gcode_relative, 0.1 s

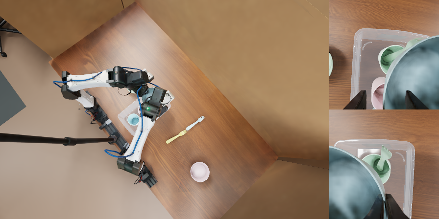R 332 -58 236, 32 20 -93, 4 -98 -20, 4. L 319 55 246, 35 -17 -92, 11 -97 21, 37. Camera 204 -263 1168, 14 17 -98, 77 -64 0

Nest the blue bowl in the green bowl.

T1 G91 G1 X0.0 Y0.0 Z0.0 A0.0 B0.0 C0.0 S0.0
T2 G91 G1 X-0.1 Y-0.6 Z0.4 A0.0 B0.0 C0.0 S28.8
